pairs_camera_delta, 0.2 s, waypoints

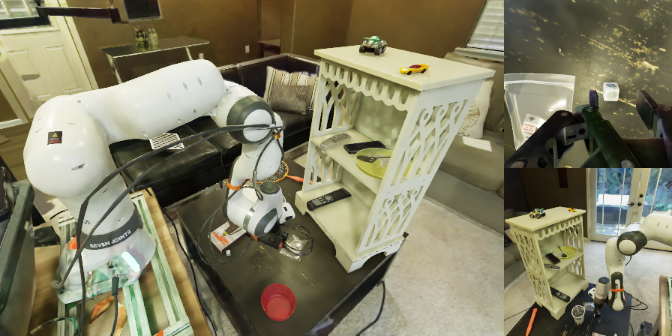R 85 313 1048, 8 72 68, -88 -27 40, 40. Camera 912, -2 -81 -59

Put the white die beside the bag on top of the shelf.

position x=+5 y=+21 z=+19 rotation rx=-0.6 ry=-0.4 rz=-0.1 grip=+1
